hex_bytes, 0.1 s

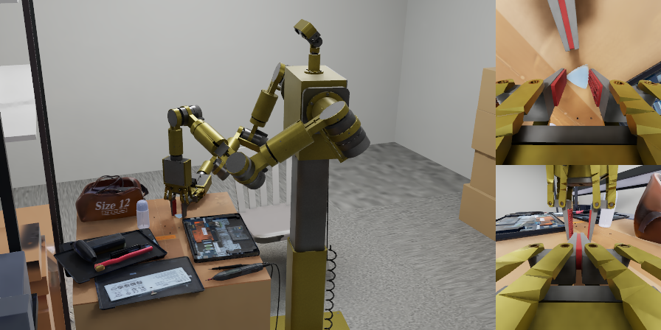R -231 832 1850, -22 15 -96, -98 -1 22, 0. L -245 836 1800, 0 100 0, 91 0 -42, 33. Base. Head 0 43. Camera 852, 0 34 94, 100 0 0

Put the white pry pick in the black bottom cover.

800800800800800800FFF7FB7FC7928007FE74FA32800800800800800
